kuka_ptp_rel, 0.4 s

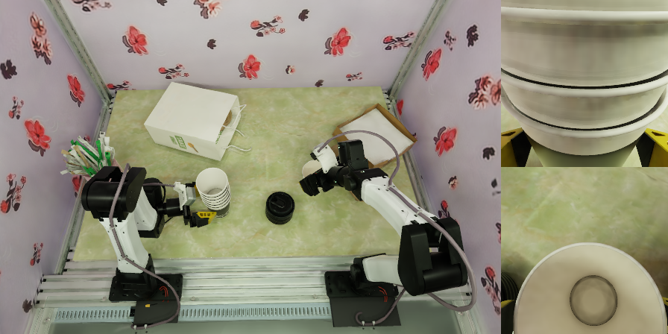R joints 10 74 40 -20 -17 -19, 312 -201 104, 51 38 -77, 57 -82 -3, 92. L joints -4 111 13 72 74 24, 239 126 68, 18 -98 -12, -98 -19 3, 73. Camera -168 8 965, 51 0 -86, -2 -100 0

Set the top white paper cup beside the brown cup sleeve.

R: PTP_REL {A1 3.37, A2 -0.36, A3 9.26, A4 -13.22, A5 2.75, A6 3.01}
R: GRIP(87.4)
L: GRIP(70.3)
